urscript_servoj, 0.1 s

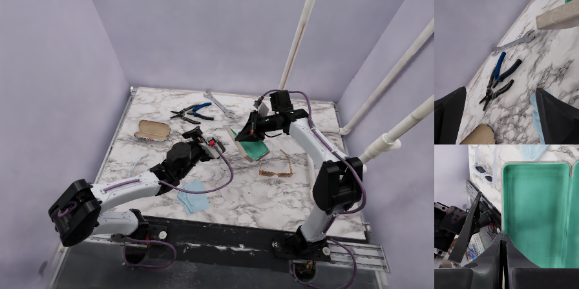R joints 19 102 87 -40 -46 31, 339 -41 216, 14 82 -56, 13 -57 -81, 3. L joints -45 69 33 30 -17 41, 327 88 223, 89 -45 -11, -39 -61 -68, 76. Camera -158 10 923, 54 3 -84, 9 -100 2
servoj([0.3348, 1.7823, 1.5251, -0.6923, -0.8080, 0.5445]) # right
rq_move(248) # right
servoj([-0.7785, 1.2103, 0.5771, 0.5226, -0.3051, 0.7141]) # left
rq_move(38) # left

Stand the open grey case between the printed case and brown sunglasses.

servoj([0.3788, 1.8658, 1.5698, -0.7549, -0.6863, 0.0148]) # right
rq_move(255) # right
servoj([-0.5359, 1.0038, 0.6212, 0.0177, -0.1779, 0.4071]) # left
rq_move(57) # left
